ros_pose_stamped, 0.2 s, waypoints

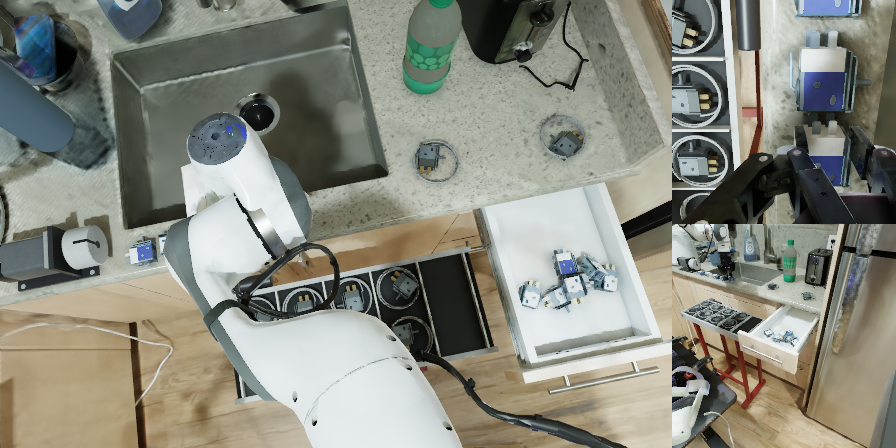R 682 334 25, 0 0 -100, 99 16 0, 36. Camera 444 181 850, 26 5 -97, -4 -100 -6
pose: {position: {x: 0.6824, y: 0.3337, z: 0.0255}, orientation: {x: -0.650, y: -0.760, z: -0.001, w: 0.001}}
gripper: {position: 0.0361}

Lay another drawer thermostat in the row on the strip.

pose: {position: {x: 0.6789, y: 0.3323, z: 0.0203}, orientation: {x: -0.650, y: -0.760, z: 0.002, w: 0.003}}
gripper: {position: 0.0002}
